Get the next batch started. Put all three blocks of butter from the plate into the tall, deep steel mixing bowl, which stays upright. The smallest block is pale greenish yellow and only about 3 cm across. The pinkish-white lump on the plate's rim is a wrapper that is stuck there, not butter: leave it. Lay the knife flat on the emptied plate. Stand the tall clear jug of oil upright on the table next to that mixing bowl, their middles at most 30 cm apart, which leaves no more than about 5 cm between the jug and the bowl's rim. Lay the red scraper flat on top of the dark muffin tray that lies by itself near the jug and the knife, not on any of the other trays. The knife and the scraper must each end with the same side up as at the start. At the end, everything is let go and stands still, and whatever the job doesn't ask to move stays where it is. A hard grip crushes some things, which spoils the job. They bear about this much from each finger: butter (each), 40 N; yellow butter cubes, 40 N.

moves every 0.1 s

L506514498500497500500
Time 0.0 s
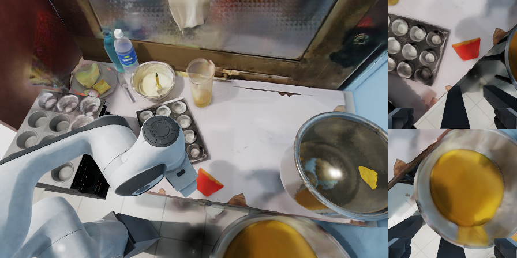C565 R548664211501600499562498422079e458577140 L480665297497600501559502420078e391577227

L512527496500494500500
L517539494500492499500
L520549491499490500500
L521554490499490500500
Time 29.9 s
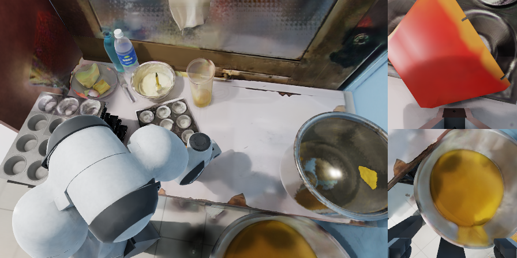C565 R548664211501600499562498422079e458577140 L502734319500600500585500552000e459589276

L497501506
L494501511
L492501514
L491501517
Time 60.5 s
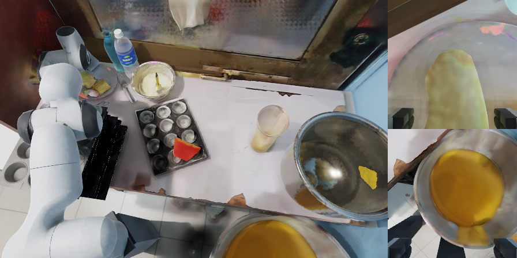C565 R548664211501600499562498422079e458577140 L362730441490599505585512448078e399647327

L499503503
L499501503
L500500503
L500500502
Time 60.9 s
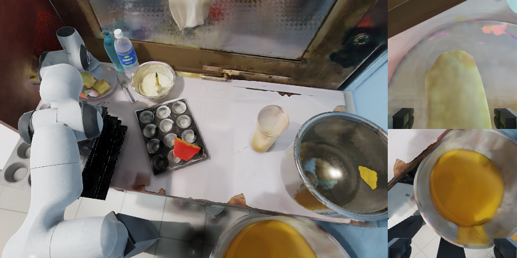C565 R548664211501600499562498422079e458577140 L362730441490599506585512448078e399648327

hold
L500501501500499500495
L499501501500499500495
L500501501500499500495
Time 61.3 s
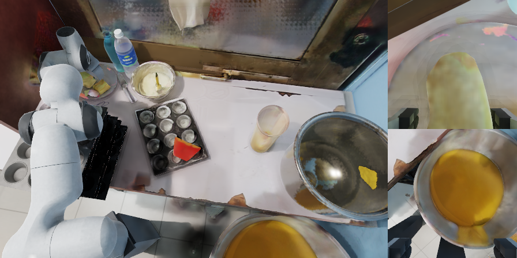C565 R548664211501600499562498422079e458577140 L362730441490599506585512448069e399648327

L500500500500499500495
L500500500500499500495
L501499499500499500495
L501499499500499500495
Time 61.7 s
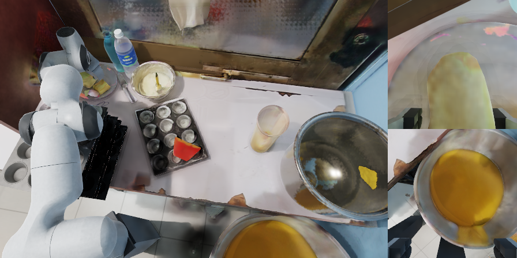C565 R548664211501600499562498422079e458577140 L362731441490599506585512449061e399649327

L501499499500500500495
L500499499500500500495
L500499499500500500495
L500499499500500500495
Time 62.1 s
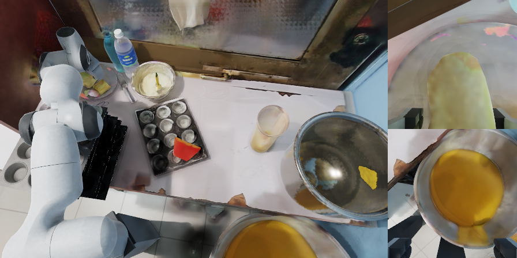C565 R548664211501600499562498422079e458577140 L362731441490599506585512449060e399649327

L500499499500500500508
hold
hold
hold
L500499499500500500506
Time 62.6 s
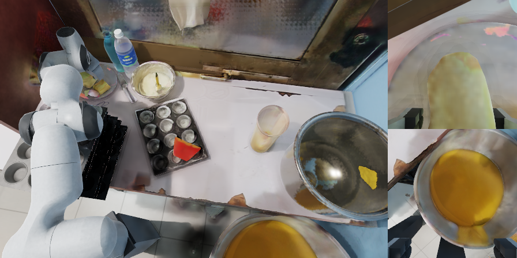C565 R548664211501600499562498422079e458577140 L362731441490599506585512449060e399649327

hold
hold
hold
hold
L500498499
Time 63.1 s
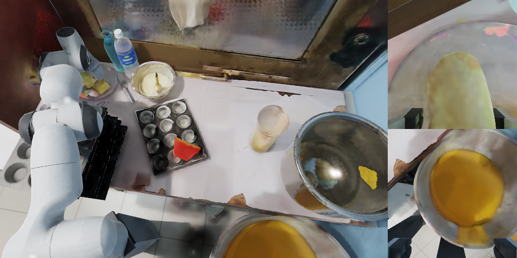C565 R548664211501600499562498422079e458577140 L362731441490599506585512449060e399649327

L500497499
L500497500
L501496500
L501494501
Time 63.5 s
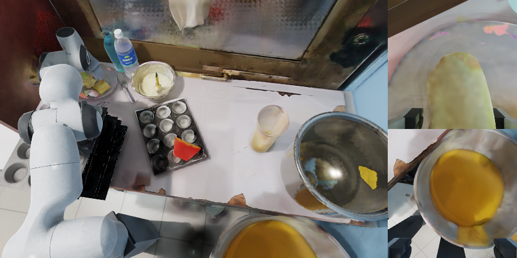C565 R548664211501600499562498422079e458577140 L362731441490599506585511449060e399648327

L500493501
L500493502
L500494502
L500495502
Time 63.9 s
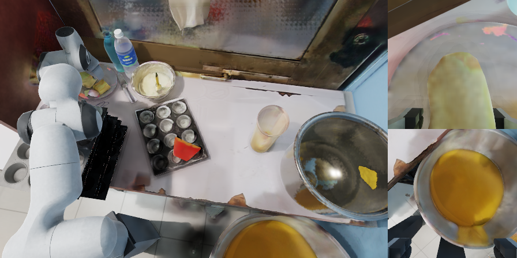C565 R548664211501600499562498422079e458577140 L362730441490599506585511449060e399647327

L500496502
L500496502
L500496502
L500497501
L500498501
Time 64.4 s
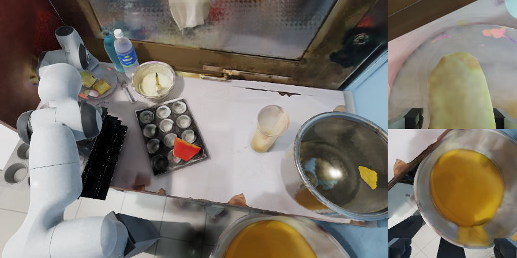C565 R548664211501600499562498422079e458577140 L362729441490599506585512449060e399647327

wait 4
L499498500
L499495500
L499491500
L499487499
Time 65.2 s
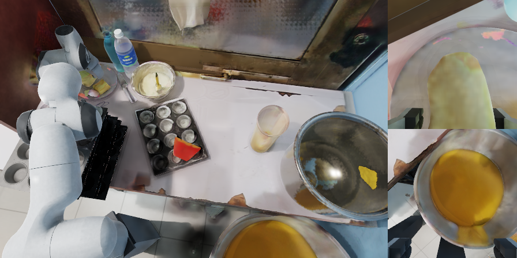C565 R548664211501600499562498422079e458577140 L362728442490599507585512449060e399646327

L499467499
L500449498
L500433496
L500424494
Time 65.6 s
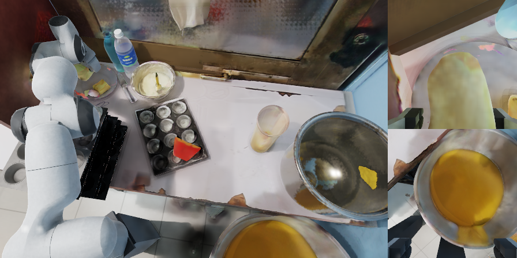C565 R548664211501600499562498422079e458577140 L362715443490599508585513450060e400639326

L504423490497501501500
L508426487497501501500
L517432482497501501500
L525437478497501501500
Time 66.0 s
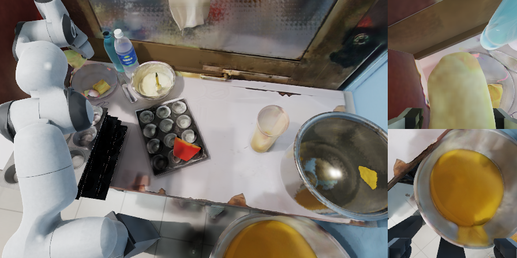C565 R548664211501600499562498422079e458577140 L365692442490599509585513449060e402626323

L533442473497500501500
L538445470497500501500
L544451466
L548456462498501500500
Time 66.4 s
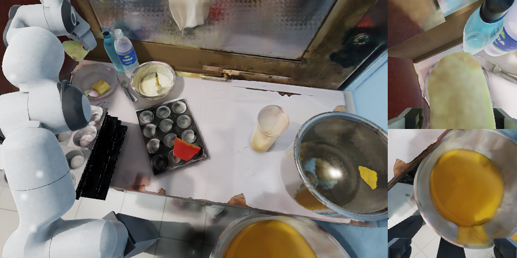C565 R548664211501600499562498422079e458577140 L376675437490599508584513447060e408610316

L547468462
L545477462499502500500
L540485466500503500500
L538491468501503500500
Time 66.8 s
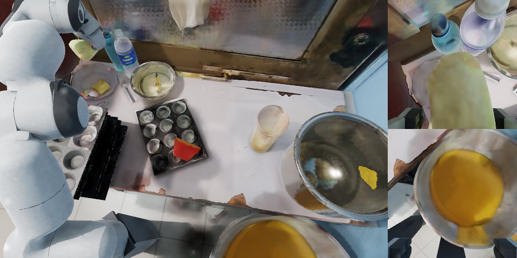C565 R548664211501600499562498422079e458577140 L391667429492599507582511444060e414598307

L538494470501504500500
L538496472502504500500
L540495473502504500500
L541494474503504500500
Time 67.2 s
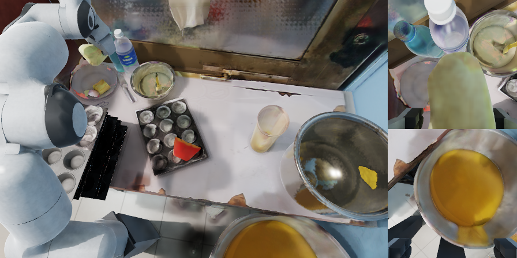C565 R548664211501600499562498422079e458577140 L403667421493600507579510440060e417590300

L541494475503504500500
L541493475503504500500
L541493475503504499500
L539493476503504499500
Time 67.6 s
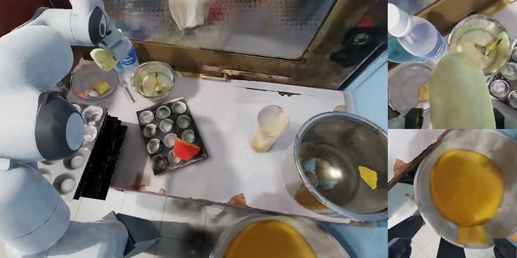C565 R548664211501600499562498422079e458577140 L416666414495600508576509436060e420585293

L539492476503504499500
L539492477503504500500
L539492478503504500500
L540492478504504500500
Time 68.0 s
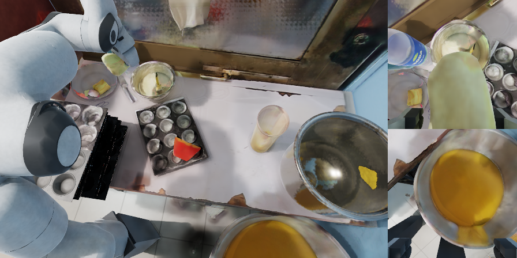C565 R548664211501600499562498422079e458577140 L429665407497600509573508432060e422581287

L540492479504504500500
L539492480504504500500
L539492480504504499500
L539492480504504499500
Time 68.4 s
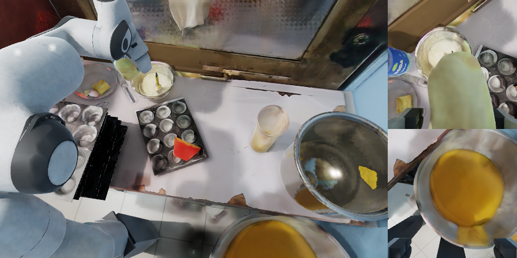C565 R548664211501600499562498422079e458577140 L442664400498599510569508428060e424579281

L538492481504504499500
L539492481503504499500
L540491481503504499500
L539491482504503499500
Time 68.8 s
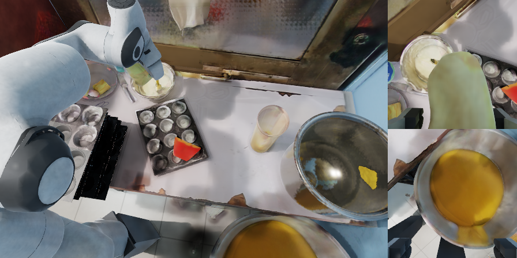C565 R548664211501600499562498422079e458577140 L455662393501599511565508424060e425577276

L540491482504503499500
L540491482504504499500
L539492483504504499500
L540491483504504499500
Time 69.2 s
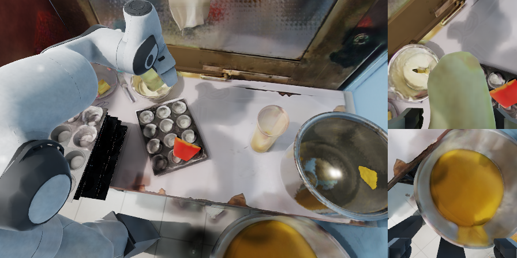C565 R548664211501600499562498422079e458577140 L467661386502599512560508421060e426575272

L540491483504504499500
L540491484504503499500
L541491484504503499500
L541491484504503499500
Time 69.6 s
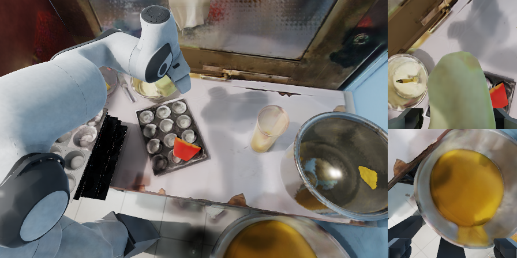C565 R548664211501600499562498422079e458577140 L480660379504599512556508418060e427575269

L540492485504504499500
L541491485504504498500
L542491485504504498500
L541491486503503498500
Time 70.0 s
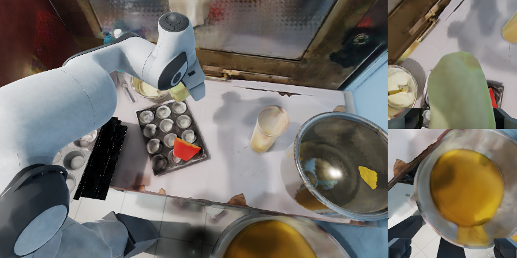C565 R548664211501600499562498422079e458577140 L492659372506599513552508415060e429574268

L542491486503503498500
L543491486503503498500
L543490487504503498500
L544490488504504498500
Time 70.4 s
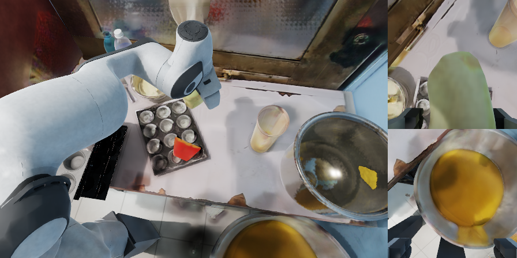C565 R548664211501600499562498422079e458577140 L504659364508599514547509412060e430574266

L546489489504504498500
L546489490503504498500
L547488491503503498500
L549489492503503497500
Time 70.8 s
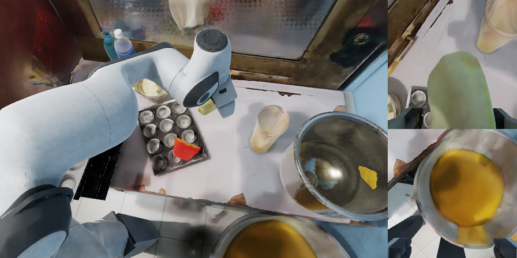C565 R548664211501600499562498422079e458577140 L516657357510598515542510410060e432574265

L549491493503503498500
L551492494502504498500
L553493494502504498500
L553494495502503497500
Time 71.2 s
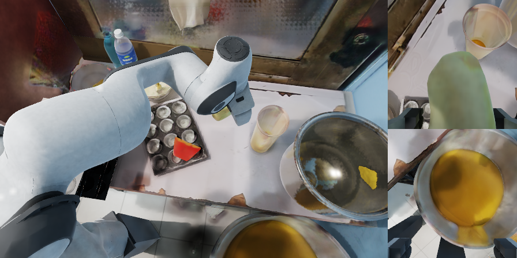C565 R548664211501600499562498422079e458577140 L528655350512598516537510408060e435575265

L553494494502503498500
L554493494502503498500
L553493494502503498500
L554493493501503498500
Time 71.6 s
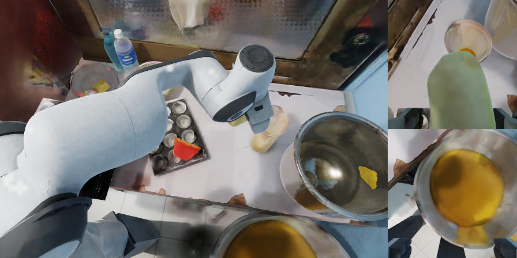C565 R548664211501600499562498422079e458577140 L541654343514598517533511406060e439576267

L554493492501503498500
L553494492501503498500
L553494491
L553494491500502499500
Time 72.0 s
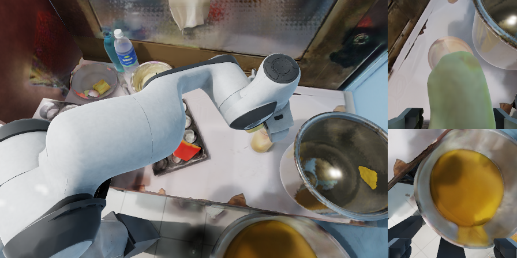C565 R548664211501600499562498422079e458577140 L553653337517597517528512405060e444579268

L553495491
L553495491500501499500
L554496490500501499500
L553496490
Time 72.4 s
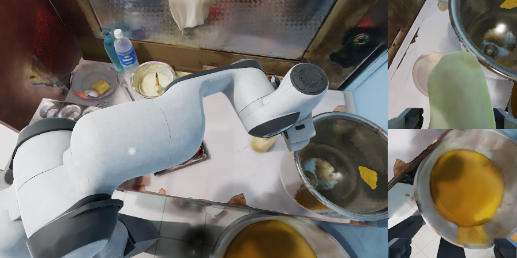C565 R548664211501600499562498422079e458577140 L566652330518597517525512404060e450582270

L553496489500500499500
L554497489
L553497489500499499500
L553498488
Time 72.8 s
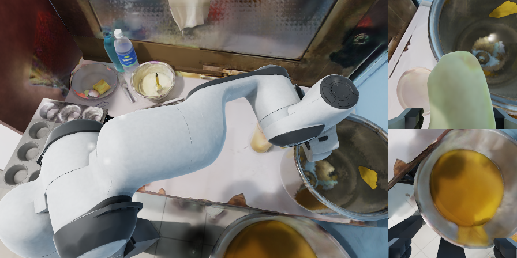C565 R548664211501600499562498422079e458577140 L578652322518597517523512403060e457586271

L553498488
L553498488
L553499488
L553499488
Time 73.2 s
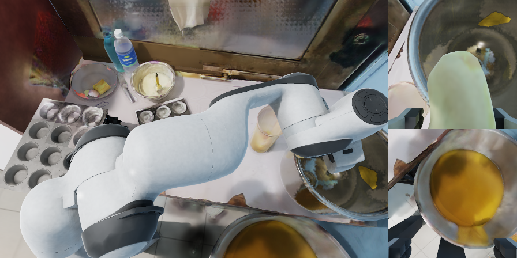C565 R548664211501600499562498422079e458577140 L590652314518597517522513403060e465592271

L551500489
L541500496
L536501499
L531500502
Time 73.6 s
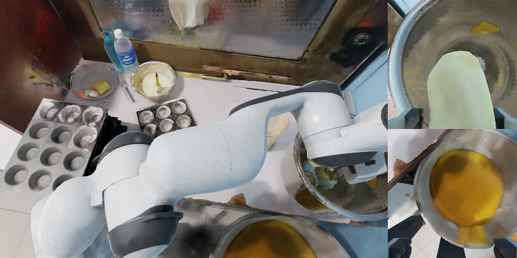C565 R548664211501600499562498422079e458577140 L599652308518597516522512403060e473599271

L529500503
L526499503
L524500503
L521500504
